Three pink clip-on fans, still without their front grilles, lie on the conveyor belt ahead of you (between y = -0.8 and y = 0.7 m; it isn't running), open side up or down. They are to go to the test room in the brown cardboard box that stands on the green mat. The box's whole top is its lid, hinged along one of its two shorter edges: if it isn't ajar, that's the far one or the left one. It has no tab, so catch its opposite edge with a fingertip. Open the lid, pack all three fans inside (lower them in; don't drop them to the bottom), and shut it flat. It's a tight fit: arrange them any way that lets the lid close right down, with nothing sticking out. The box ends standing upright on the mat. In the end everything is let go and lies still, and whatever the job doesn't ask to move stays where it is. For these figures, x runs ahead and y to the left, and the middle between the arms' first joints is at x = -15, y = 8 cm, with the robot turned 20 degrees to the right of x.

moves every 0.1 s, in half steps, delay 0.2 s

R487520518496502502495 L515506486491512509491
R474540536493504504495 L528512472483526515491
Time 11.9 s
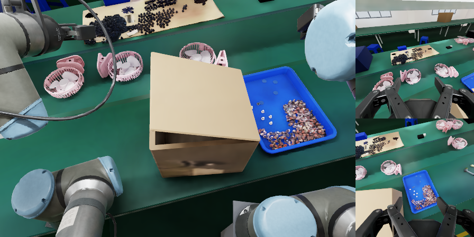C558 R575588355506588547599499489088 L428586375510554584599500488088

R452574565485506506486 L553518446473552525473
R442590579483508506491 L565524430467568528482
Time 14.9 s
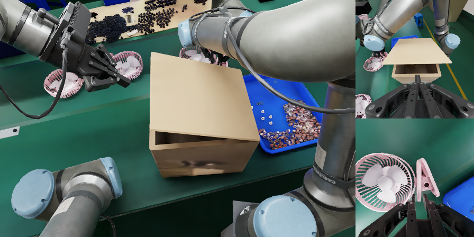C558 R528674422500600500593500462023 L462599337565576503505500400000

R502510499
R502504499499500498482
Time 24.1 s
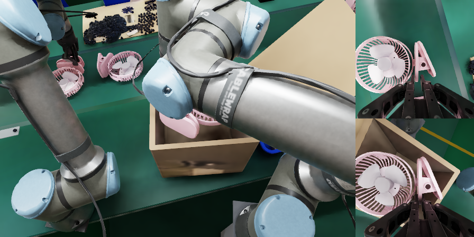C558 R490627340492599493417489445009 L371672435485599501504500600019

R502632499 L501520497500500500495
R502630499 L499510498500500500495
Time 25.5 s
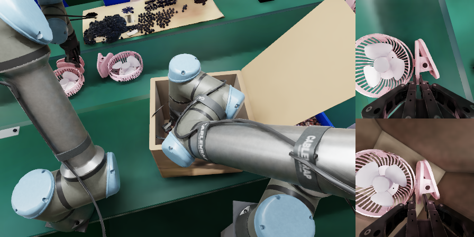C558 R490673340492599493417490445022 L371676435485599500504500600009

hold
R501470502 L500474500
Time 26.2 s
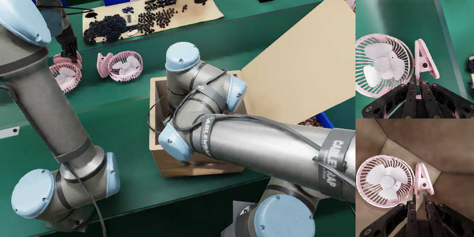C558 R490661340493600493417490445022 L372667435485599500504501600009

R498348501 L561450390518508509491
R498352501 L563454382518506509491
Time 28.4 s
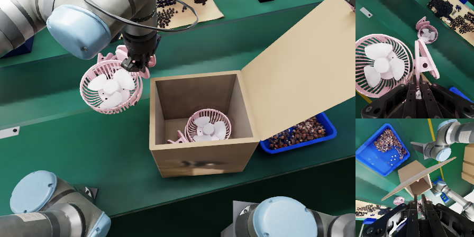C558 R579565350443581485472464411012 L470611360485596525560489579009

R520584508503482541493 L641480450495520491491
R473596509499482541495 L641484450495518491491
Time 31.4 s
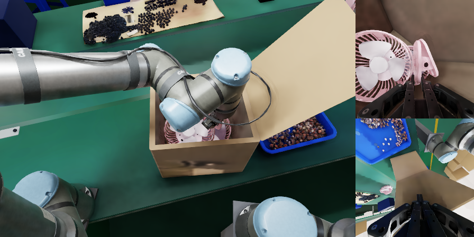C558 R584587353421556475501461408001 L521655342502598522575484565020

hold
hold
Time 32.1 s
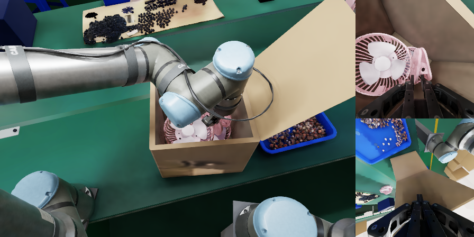C558 R584587353421556475501461408001 L521649341501598522575485565021

L496374502
L473410527503484496500
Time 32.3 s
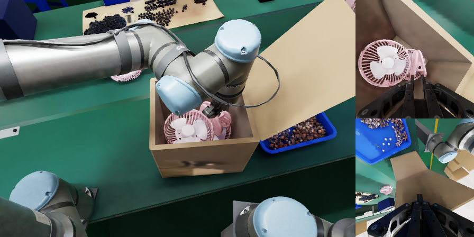C558 R584587353421556475501461408001 L521637341501598522575485565021

L451436550505470493500
L419468582508450489500
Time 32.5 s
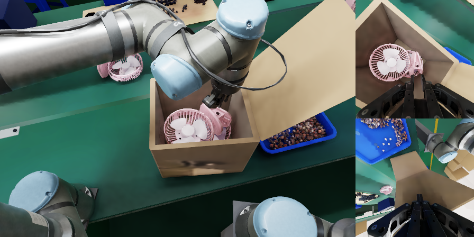C558 R584587353421556475501461408001 L521626342501598522574485565021

L403480595510444488500
L392494605510438488500
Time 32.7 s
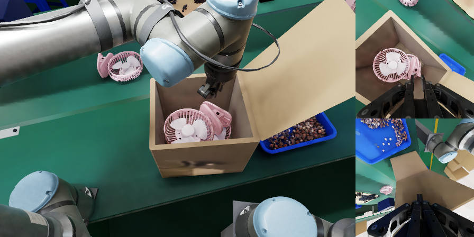C558 R584587353421556475501461408001 L516621347501597524566482573021

L392498605511440486500
L393512602508440485500
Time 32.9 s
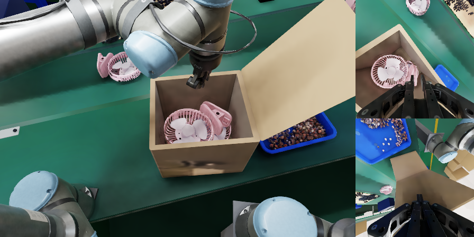C558 R584587353421556475501461408001 L506620357500596527551477583021

L392520600510440484500
L395536597507440483500
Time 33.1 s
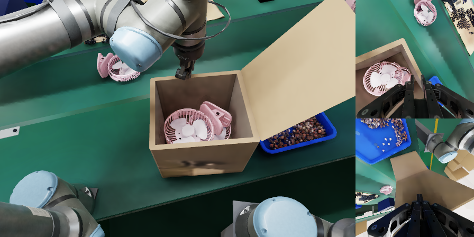C558 R584587353421556475501461408001 L497620366499596529533473590021

L395544594507442483500
L397560589503444483500
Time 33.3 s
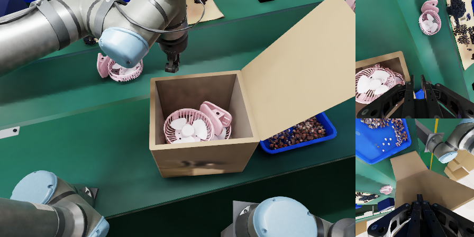C558 R584587353421556475501461408001 L487622375498595532514469594021

L399570583501448484500
L401574582498450483500
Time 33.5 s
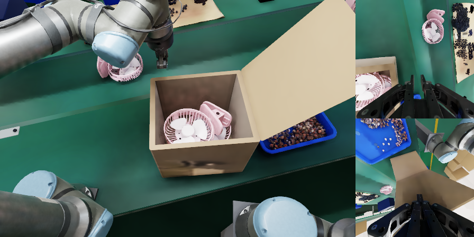C558 R584587353421556475501461408001 L477627384497594533494467594021

L400570585498450483500
L400562590495450482500
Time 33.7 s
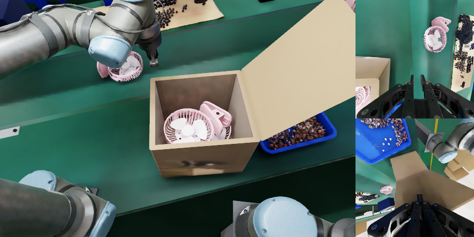C558 R584587353421556475501461408001 L468633392496595532477468592021

L399558592495450482500
L399550597493452481500
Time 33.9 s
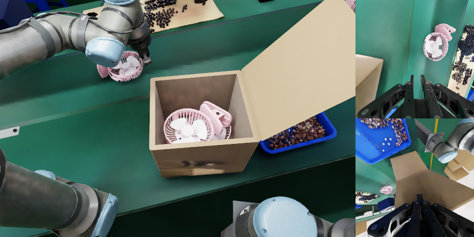C558 R584587353421556475501461408001 L459639400497595531461470587021

L398544599493452481500
L399538601491454482500
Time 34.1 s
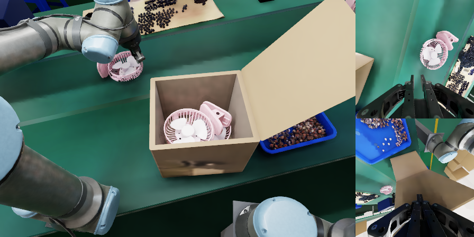C558 R584587353421556475501461408001 L450644408497596529446474580021

L399536601489454483500
L400536603487454484500
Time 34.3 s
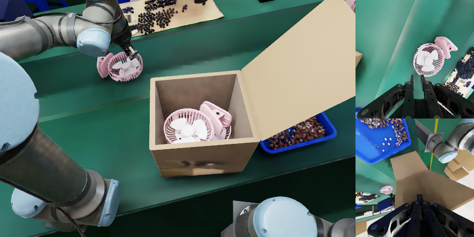C558 R584587353421556475501461408001 L440648417499597526433480572021

L399536601487452484500
L402538598488454486500
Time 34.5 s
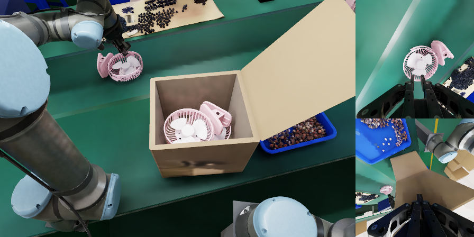C558 R584587353421556475501461408001 L431652427500597523423486562021

L403540597488456486500
L426540574491466491500
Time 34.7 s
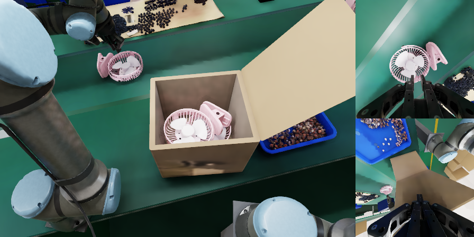C558 R584587353421556475501461408001 L422655436502598519414492550021

L447536554494474492500
L476522524496488497500
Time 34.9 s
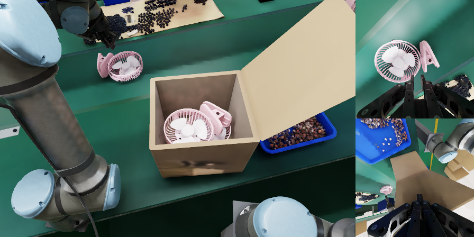C558 R584587353421556475501461408001 L413659444504599516408497538021

L489508513
hold
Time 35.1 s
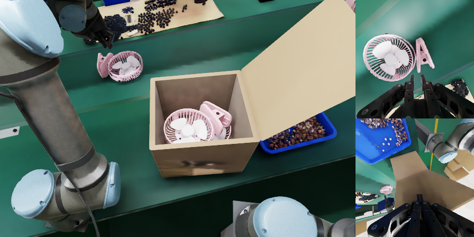C558 R584587353421556475501461408001 L409662448504599514405500531021

hold
hold
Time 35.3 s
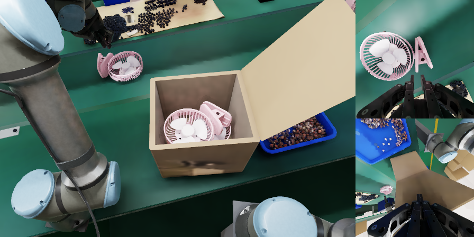C558 R584587353421556475501461408001 L408662449505599514405500530021

L499526498
L498550496
L497556495
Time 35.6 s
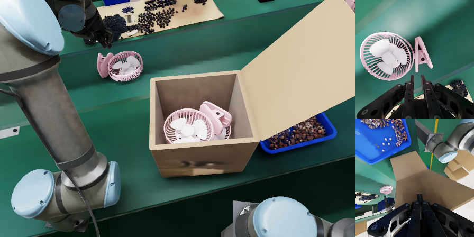C558 R584587353421556475501461408001 L408663449505599514405500530021

L498540496
L499528498
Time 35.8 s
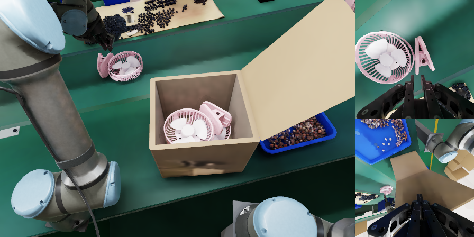C558 R584587353421556475501461408001 L408667449505599514405500531021

L500528500
L499528498
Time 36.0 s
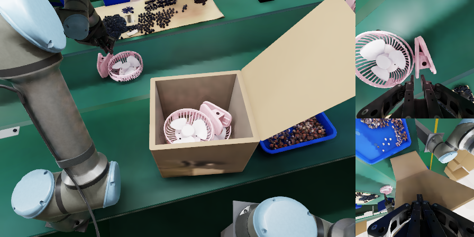C558 R584587353421556475501461408001 L408671449505599514405500531021

L499528498
L499518498500498500495
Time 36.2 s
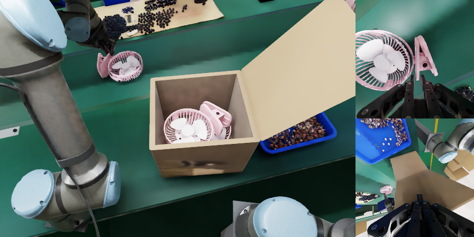C558 R584587353421556475501461408001 L408673449505599514405500531021

L500510500500500500495
L500502500500500500479
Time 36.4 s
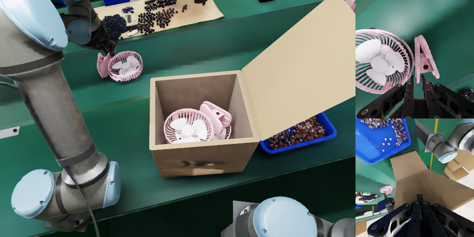C558 R584587353421556475501461408001 L408675449505599514405500531021

L499502498500500500483
L499500498500500500485
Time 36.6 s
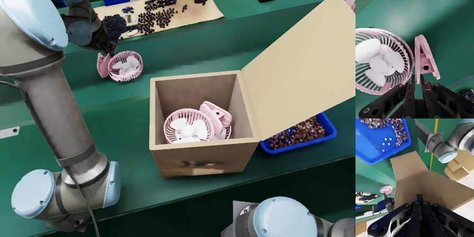C558 R584587353421556475501461408001 L408676449505599514405500530016

L500500500500500500491
L499500498500500500491
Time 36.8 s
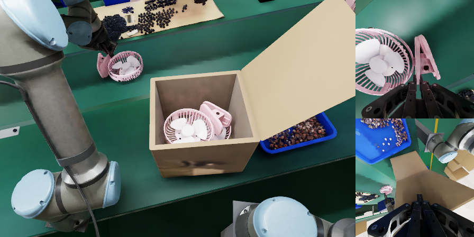C558 R584587353421556475501461408001 L408676449505599514405500530009

L499500498500500500491
L500474500
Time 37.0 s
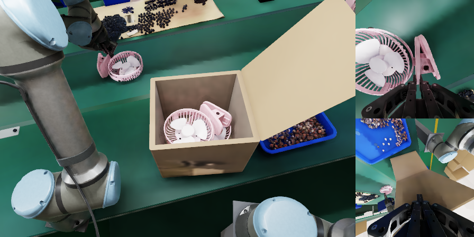C558 R584587353421556475501461408001 L408676449505599514405500530009

L500446500
L502418499502498499491
L504414494
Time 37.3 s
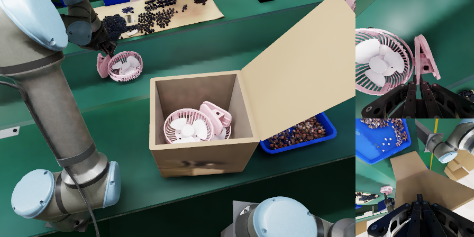C558 R584587353421556475501461408001 L408674448505599514405500530009

L526422462509484500491
L542430433516474501491
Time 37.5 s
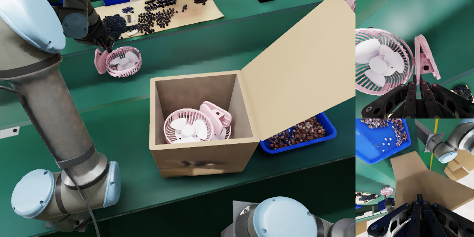C558 R584587353421556475501461408001 L408667448505599514405500530009

L563436400522462500491
L567436394524462499491
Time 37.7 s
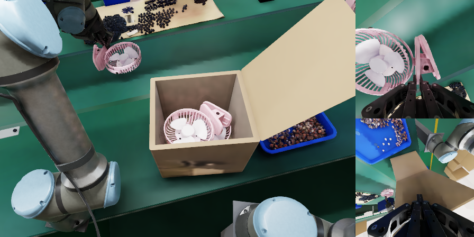C558 R584587353421556475501461408001 L411660444504599517403500525009

L572438387527460495491
L570440387526460493491
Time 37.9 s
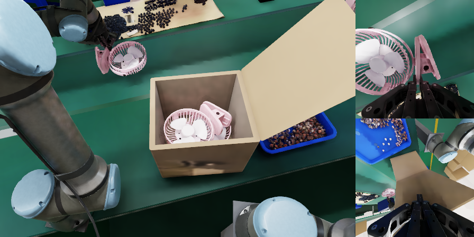C558 R584587353421556475501461408001 L416655435502597524401498513009

L569436388524460490491
L570430390522460491491
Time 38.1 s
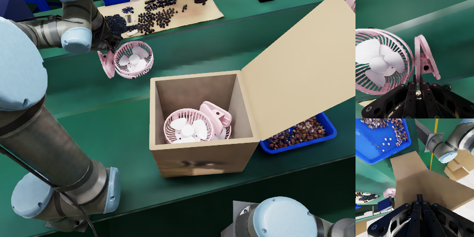C558 R584587353421556475501461408001 L423649425499595532400499500009

L565420395517464489491
L564414397514466488491
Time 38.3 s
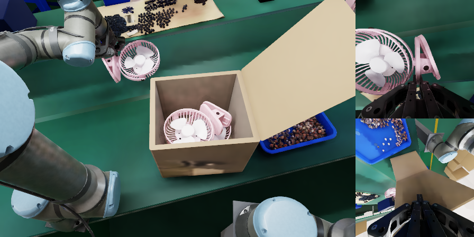C558 R584587353421556475501461408001 L429644414498592538401503488009

L557400405507468487491
L555394409504468487491
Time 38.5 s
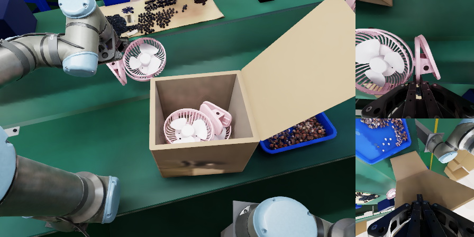C558 R584587353421556475501461408001 L435636405496590543403507476009

L552386417495472487491
L554390416491476487491
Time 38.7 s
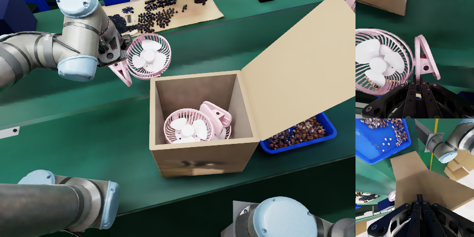C558 R584587353421556475501461408001 L440628396495590544406511467009

L571410410485482492491
L584434401484486495491
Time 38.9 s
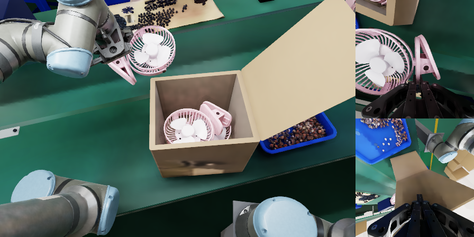C558 R584587353421556475501461408001 L445618388495591542410514458009

L598462393481492498491
L601476394481494498491
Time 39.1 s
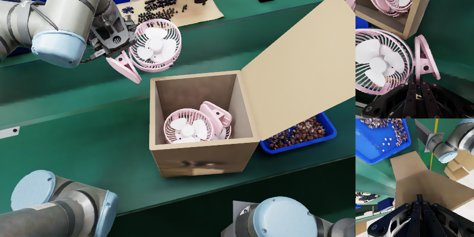C558 R584587353421556475501461408001 L451610379495593537413514452009

L604494395480496501491
L604500397480498501491
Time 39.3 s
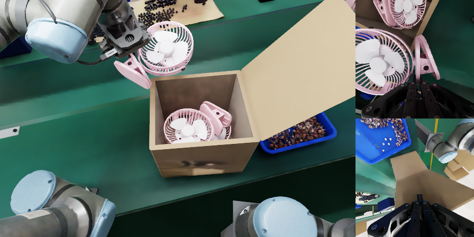C558 R584587353421556475501461408001 L460607370495595531415512449009

L604510400481500503491
L605514401483502502491
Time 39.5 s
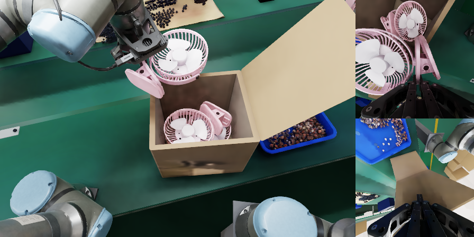C558 R584587353421556475501461408001 L469607360494597524415508448009

L581516422486502503491
L562512441489502501491
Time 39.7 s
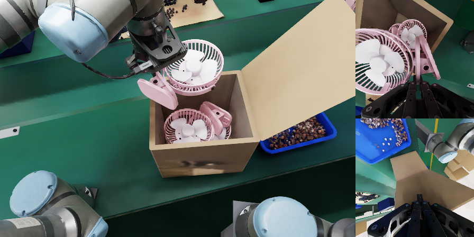C558 R584587353421556475501461408001 L479608351493598519415504447009

L531504473
L516500487
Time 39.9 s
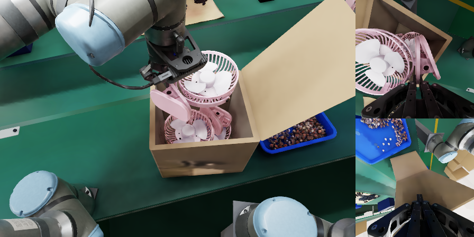C558 R584587353421556475501461408001 L486609344492599514415501448009

hold
hold
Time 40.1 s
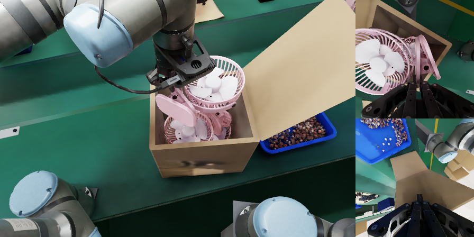C558 R584587353421556475501461408001 L489610341492599513414500448009

hold
L502522499
L502548499
L499586498
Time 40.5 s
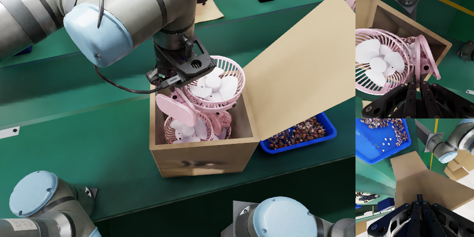C558 R584587353421556475501461408001 L489610341492599513415500448009

L499602498
L499600498
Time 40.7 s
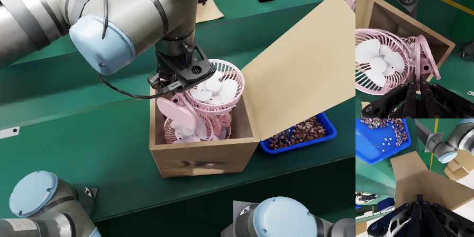C558 R584587353421556475501461408001 L489615341492599513415500448009

L500584500
L500562500
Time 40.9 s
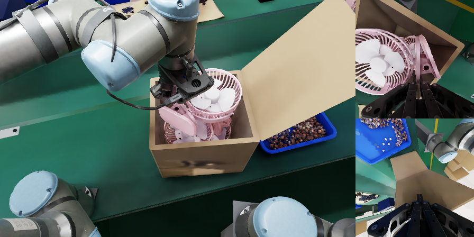C558 R584587353421556475501461408001 L489624341492599513415500448009

L500552500
L500540500
